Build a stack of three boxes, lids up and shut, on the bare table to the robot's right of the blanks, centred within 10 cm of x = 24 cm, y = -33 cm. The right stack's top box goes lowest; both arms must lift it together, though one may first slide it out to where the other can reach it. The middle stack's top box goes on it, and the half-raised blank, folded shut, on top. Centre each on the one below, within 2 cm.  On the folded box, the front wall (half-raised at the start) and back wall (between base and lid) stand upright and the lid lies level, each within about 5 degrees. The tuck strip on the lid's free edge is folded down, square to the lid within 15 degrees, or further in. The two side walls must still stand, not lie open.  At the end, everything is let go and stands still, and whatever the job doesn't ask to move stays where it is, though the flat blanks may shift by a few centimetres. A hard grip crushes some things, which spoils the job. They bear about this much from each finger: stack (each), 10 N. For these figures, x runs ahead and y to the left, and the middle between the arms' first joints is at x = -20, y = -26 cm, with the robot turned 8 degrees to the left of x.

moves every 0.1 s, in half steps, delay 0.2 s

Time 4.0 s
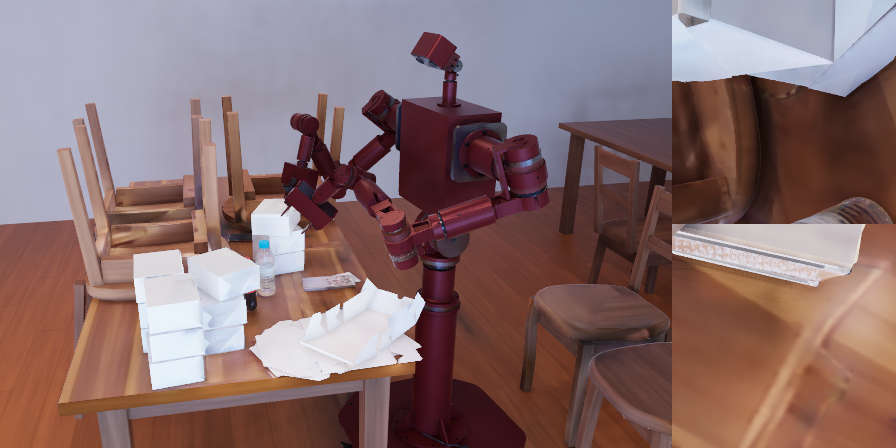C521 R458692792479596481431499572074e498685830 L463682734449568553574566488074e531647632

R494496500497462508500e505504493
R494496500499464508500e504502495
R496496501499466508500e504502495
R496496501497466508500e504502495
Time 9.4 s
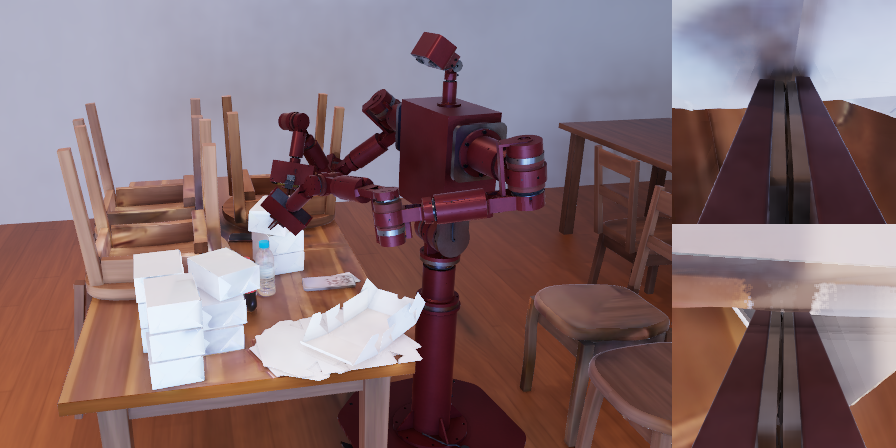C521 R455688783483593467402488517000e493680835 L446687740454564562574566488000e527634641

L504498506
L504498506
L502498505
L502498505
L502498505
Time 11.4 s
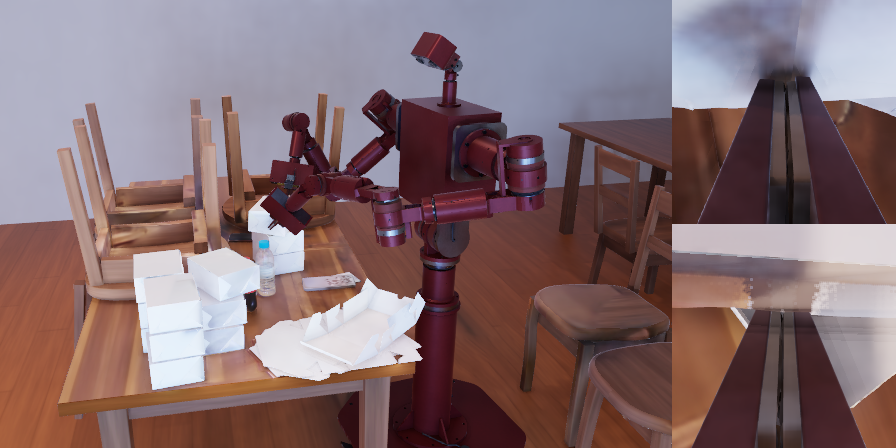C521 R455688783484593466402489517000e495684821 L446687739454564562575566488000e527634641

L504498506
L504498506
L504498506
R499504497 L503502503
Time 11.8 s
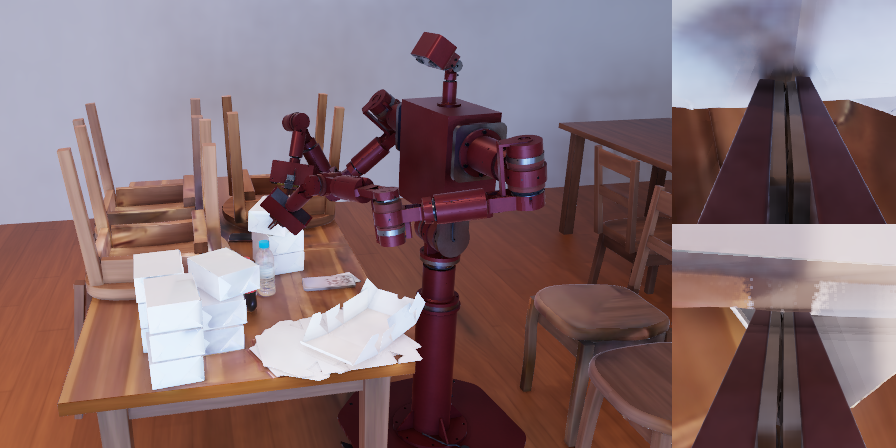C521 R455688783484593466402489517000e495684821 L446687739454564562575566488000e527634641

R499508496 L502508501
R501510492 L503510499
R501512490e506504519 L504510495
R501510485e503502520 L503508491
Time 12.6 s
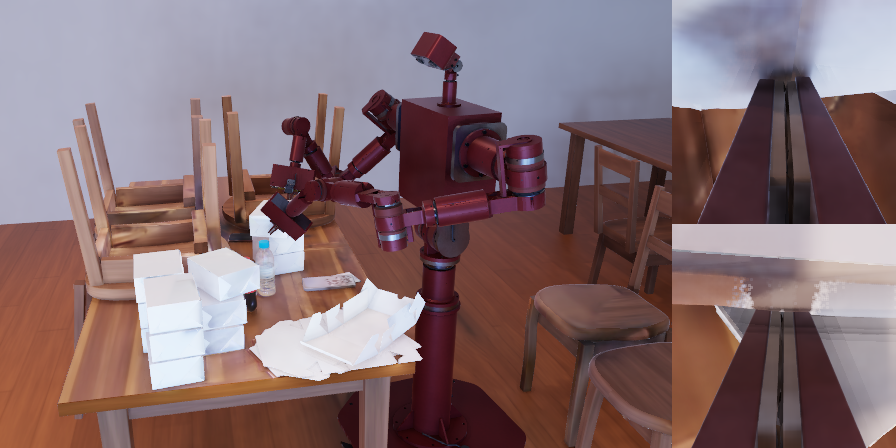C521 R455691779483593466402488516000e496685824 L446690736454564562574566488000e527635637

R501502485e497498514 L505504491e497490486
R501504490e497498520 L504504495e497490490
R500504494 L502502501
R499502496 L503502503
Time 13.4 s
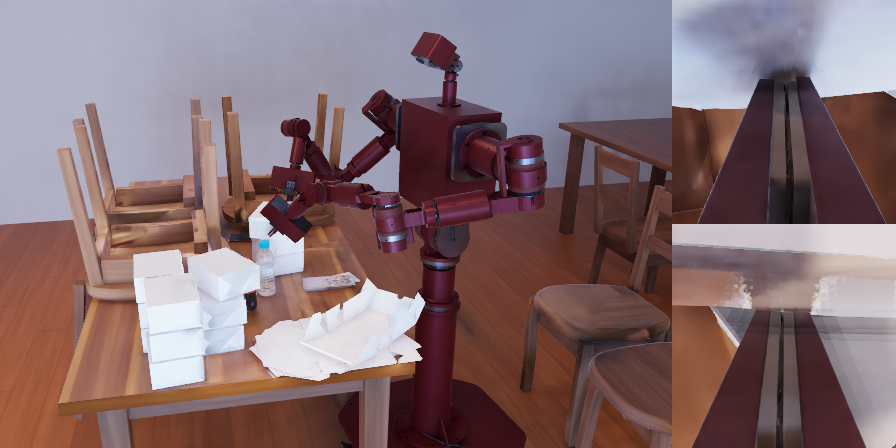C521 R455691777482592466402487517000e496685825 L446691733454563563574566489000e527635634

R501500515e502496530 L499500485
R502500511e498494529 L498500489
R507500505501500503500 L503500492499502496500
R511500500501502504500 L510500495499502491500
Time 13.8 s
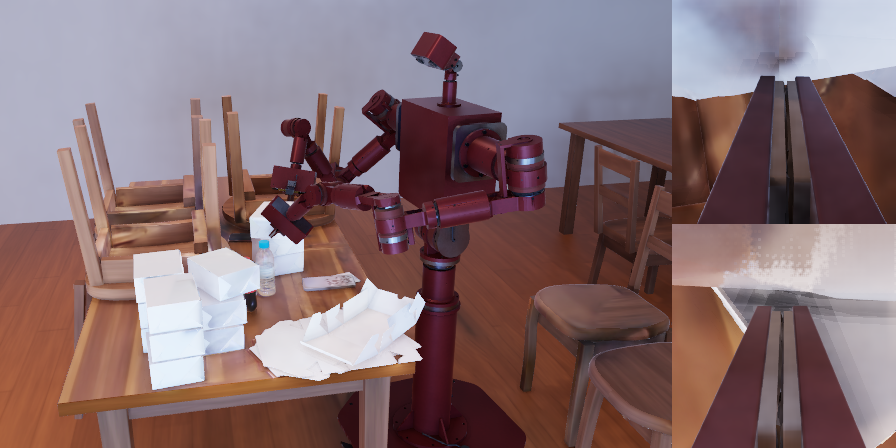C521 R456691779483592465402488515000e497685828 L447691731455563563574566488000e527635632

R509500499 L510500497499500491500
R508500501501500503500 L507500498498500493500
R509500499e502498518 L507500498498500493500
R509500499501502503500e503498520 L508498496498500493500
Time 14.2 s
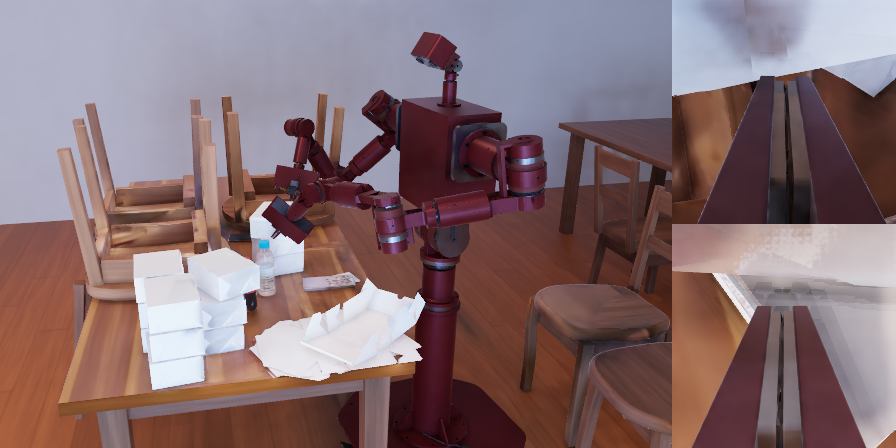C521 R458691779480592466402485515000e498685830 L449692730459566563578561487000e527634632

R506500500 L507498498e496484501
R506500500499500502500 L505500498499500496500
R506500500499500504500 L503500497499500496500
R504500499 L506500500499500496500
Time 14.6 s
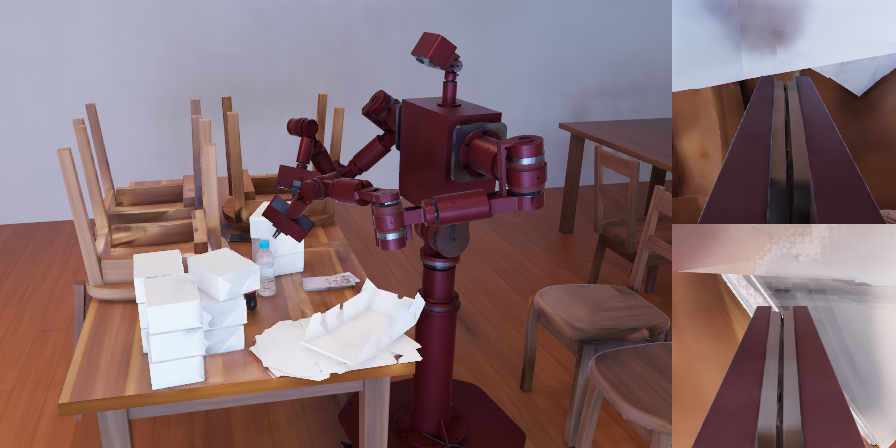C521 R460691779479592466403483516000e498685832 L450691730462568562580558486000e526632632

R504500499 L504500499
Re496494516 L503500499499500497500
R504500501501500503500e497494520 L503500497498500495500
R504500501 L505500498
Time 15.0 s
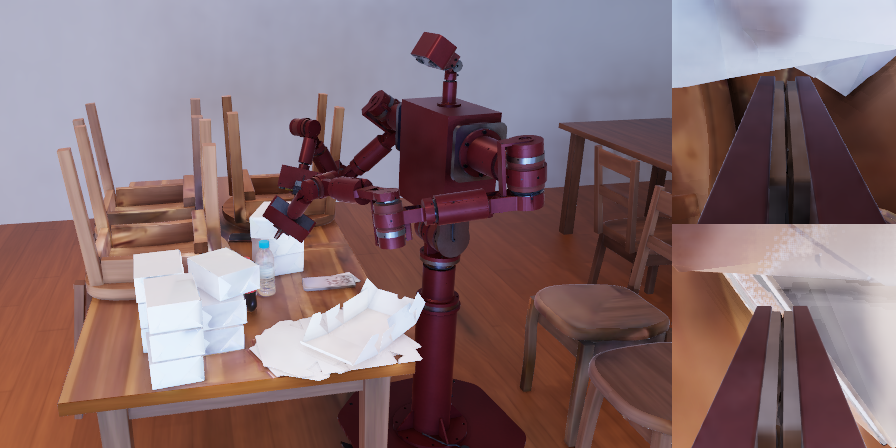C521 R461692779478591466403482516000e499686833 L451692729464570562582555486000e526631632

R504500499 L504498499499502496500
R504498499 L503498499
R504498499499502502500 L504500499499500496500
R504500499 L505500498
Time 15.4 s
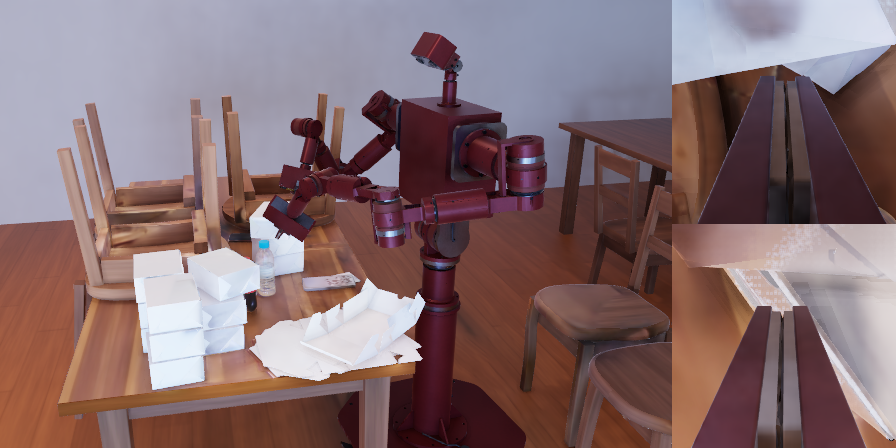C521 R461691779476591466403481516000e500685835 L452691729466571562583553484000e526631633

R504500499501500503500e499496515 L504500499499500497500
R504500499e498494516 L504500499499500496500
hold
Le498488499
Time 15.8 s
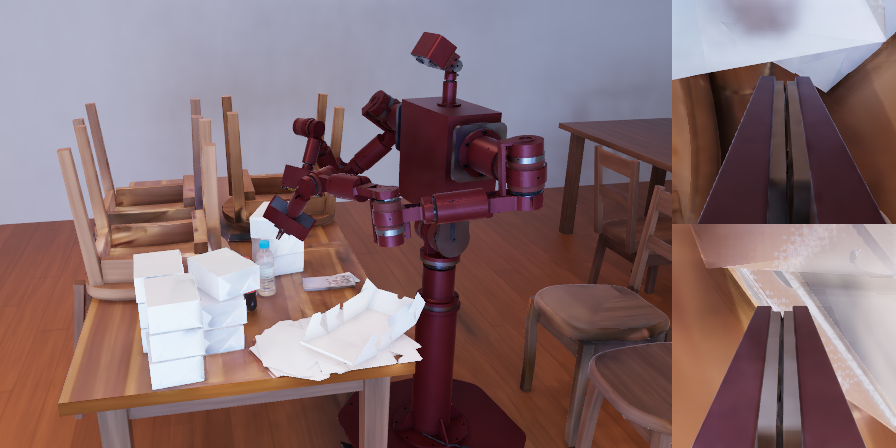C521 R463692779475591467404479516000e500685836 L453692729469573561585550484000e526630633

Le498488499
hold
hold
hold
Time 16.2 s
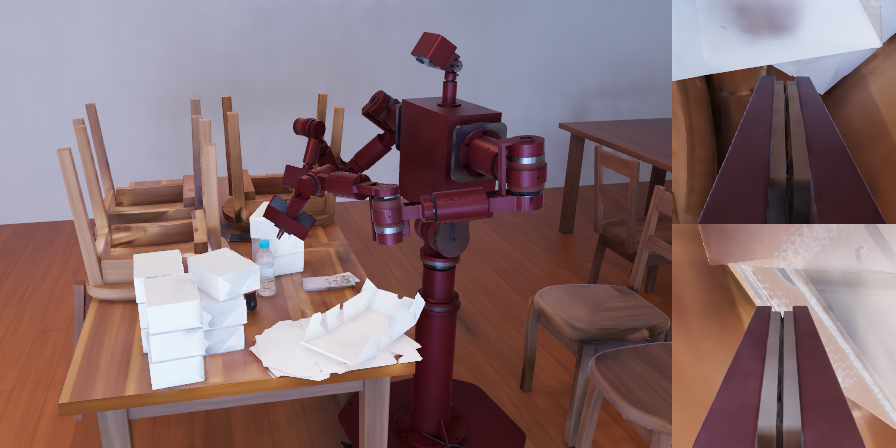C521 R463692779475591467404479516000e500685837 L453691729469573561585550484000e526629634

hold
hold
hold
R498500495499502496500 L499500504
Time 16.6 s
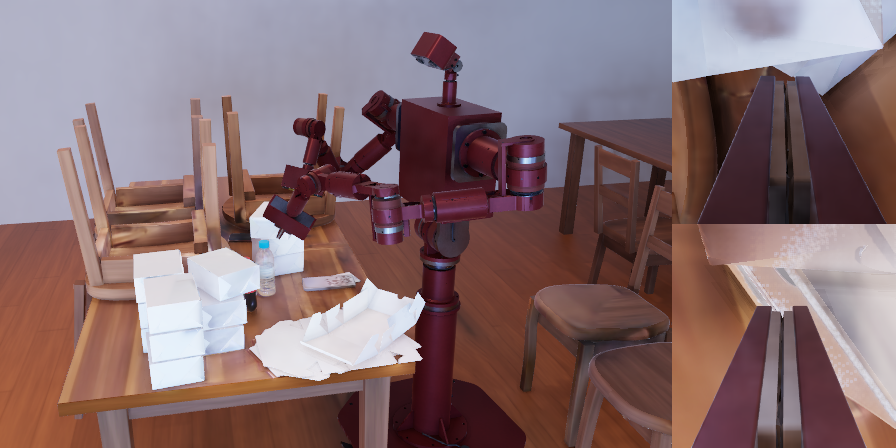C521 R463692779475591467404479517000e500685837 L453691729469573561585550485000e526629634

R493500489498502493500 L499502510
R494500494 L501502509
R498500493 L502500507
R499500491 L503500510
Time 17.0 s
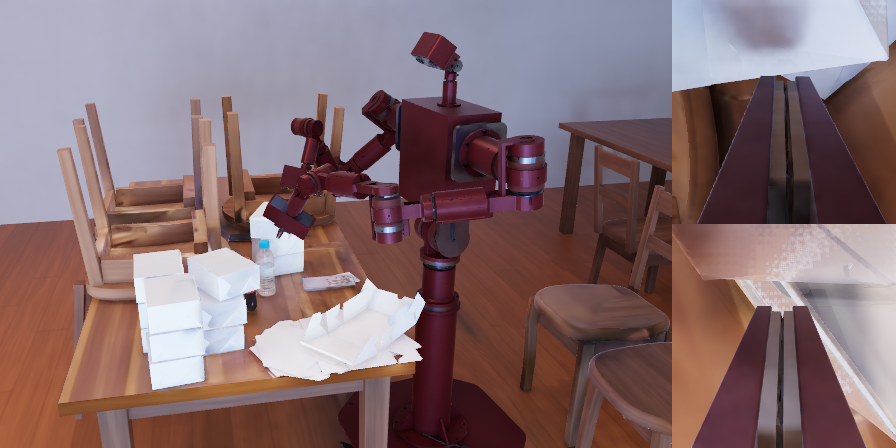C521 R462691778477591467403482517000e498685835 L453691730469573561585550484000e526629635

R498500493 L502500507
R498500493 L502500507
R499500491e492494504 L501500509
R499500496e493494508 L501500504
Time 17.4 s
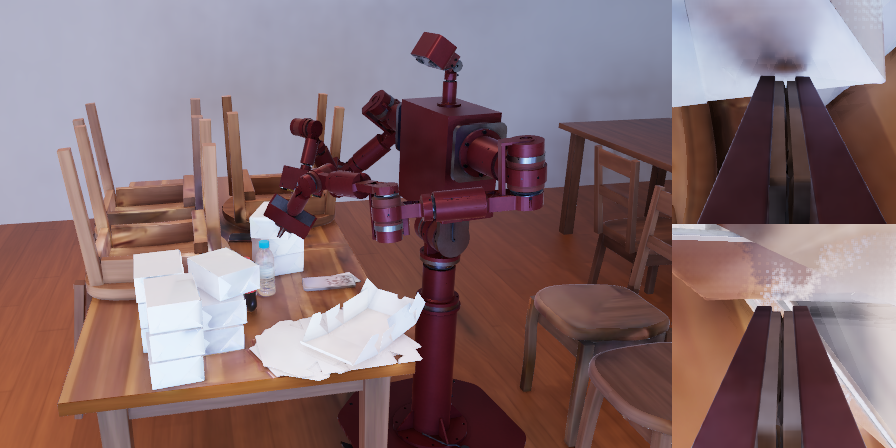C521 R462691776477591466403482517000e498684835 L454691732469573561585550484000e526629636

R499500497 L501500504
R499500496 L502500507
R499500496 L502500505
R499500496 L501500503
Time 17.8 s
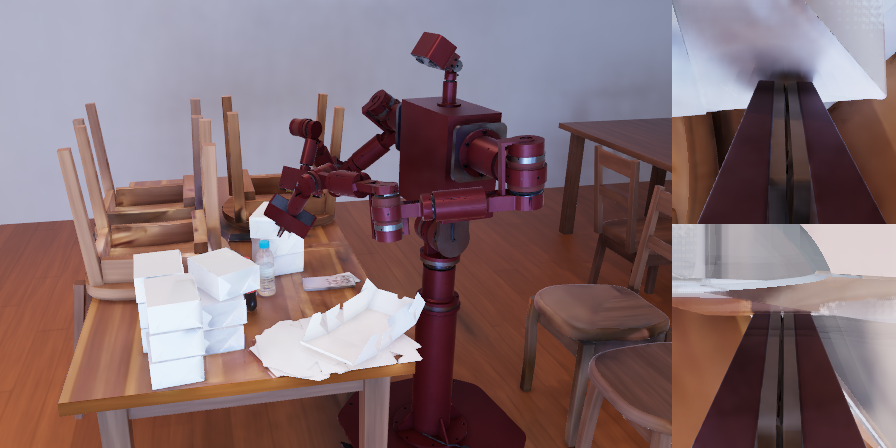C521 R461692775477591467403482517000e497684835 L453691732468573561585550485000e526629637

hold
hold
R500494500 L501494503
R500488500 L501488503
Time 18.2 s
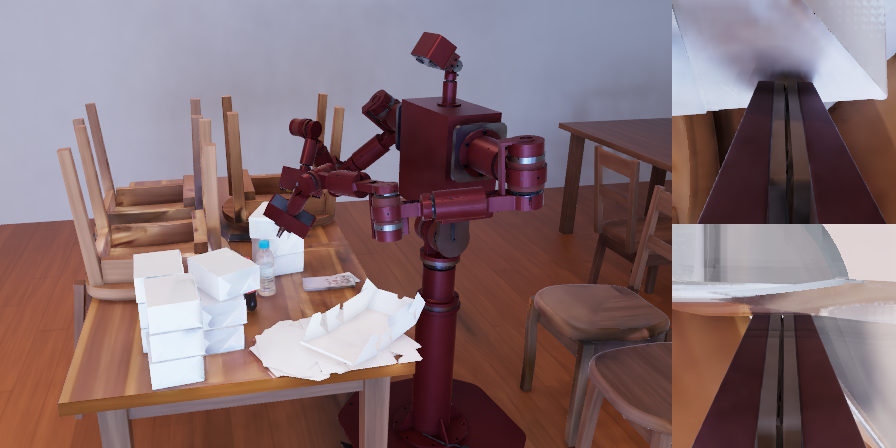C521 R461692775477592467403482518000e496684834 L453691732468573561585550485000e526629637

R499484497 L501486503
R499482497 L499482502
R500488500e485488505 L500488500e498482499
R500496500e492492510 Le497488501
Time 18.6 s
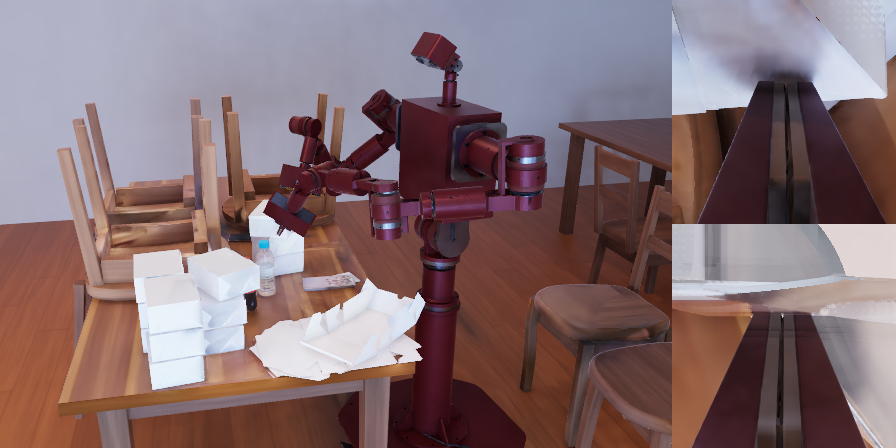C521 R461689775477592468403482518000e494683833 L453689732468573560585550484000e525627637

hold
hold
hold
hold
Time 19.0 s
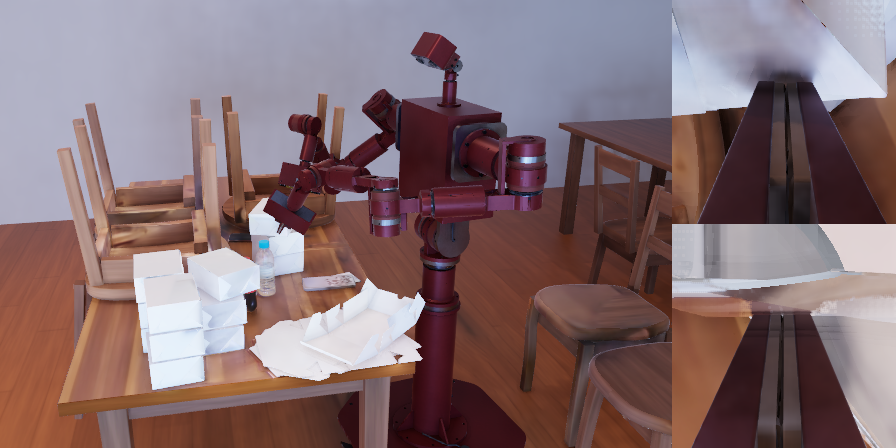C521 R461688775477592467403482518000e493681833 L453688732468573561585550484000e525625636

hold
R508494490 L507496492
R515490482 L514490484
R510492484 L509492486
R510494484 L509492486
R515492482e486490491 L515492482
R512492485e484488498 L510492484
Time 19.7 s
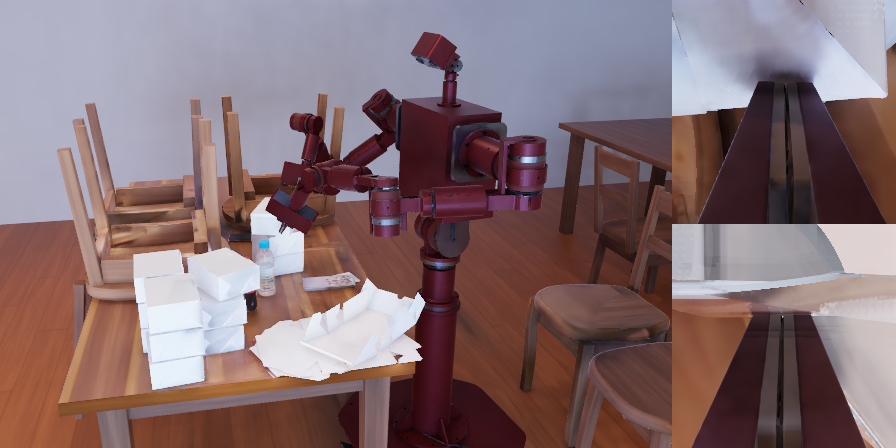C521 R464687772477592467403482518000e491681830 L456687729469573560585550484000e525623631

R510490484 L510492484
R513490481 L515490482
R512492485 L510490484
R512492485 L510492484
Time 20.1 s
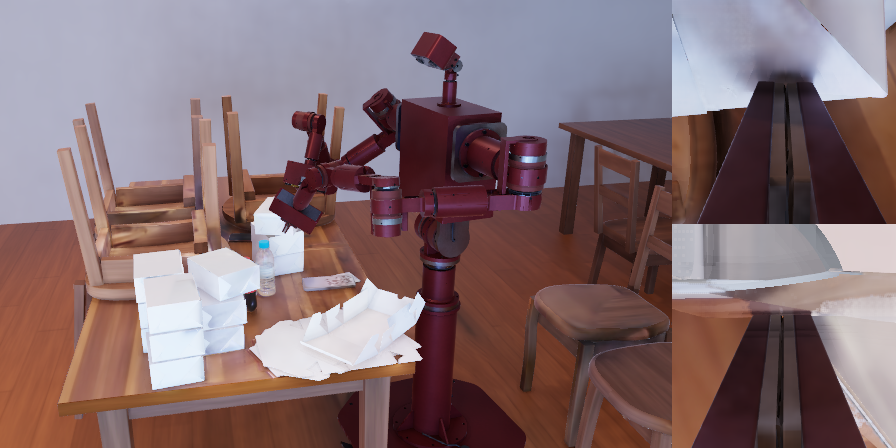C521 R467685768477592467403482518000e489679828 L459685725469573560585550484000e525621626

R514490479e482486491 L515490482
R511492483e481484500 L510492484
R510492484 L510492484
R513490481 L515490482
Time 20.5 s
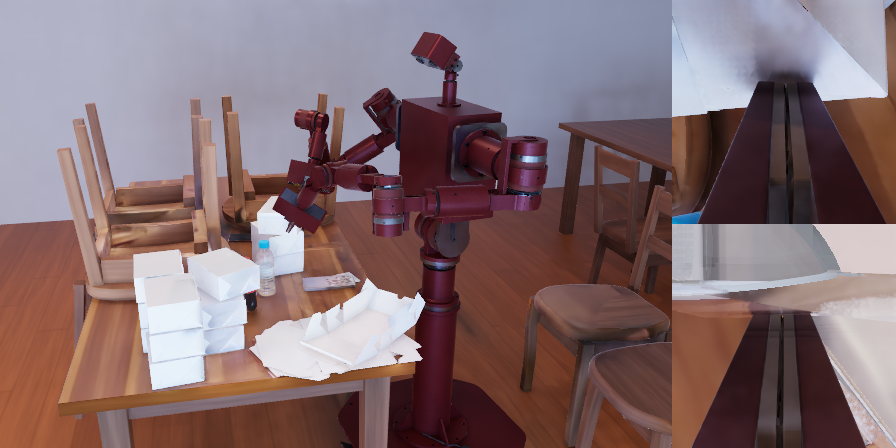C521 R469683765477592467403482518000e486678824 L461684722468573560585550484000e526619621

R512492485 L512492485
R512492485e486486493 L510492484
R514492479e481484489 L513490481
R510492484 L510492484
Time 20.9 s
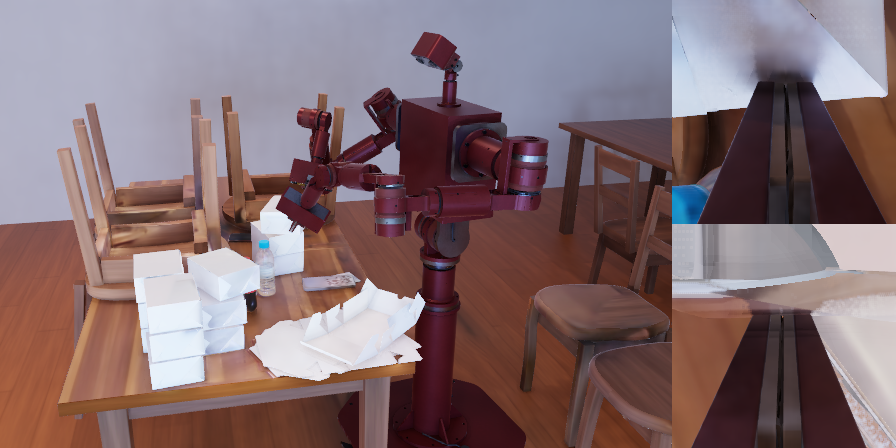C521 R472682761477592467403482518000e484676820 L464682718469573560585550484000e527617616

R511494483 L510494484
R512494479 L514494479497498501500
R511494483 L511494483
R511496483e487486489 L508494484
